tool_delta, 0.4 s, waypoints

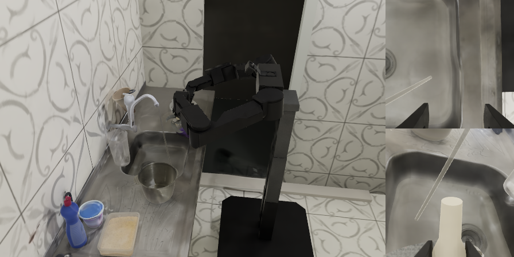R -84 1058 1677, -32 36 -87, -93 -30 22, 22. L -42 960 1504, 6 93 36, 98 0 -17, 38. Camera 1226, 0 56 83, 100 0 0

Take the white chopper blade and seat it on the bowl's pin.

R524464528498525517478 L542496518497500508499
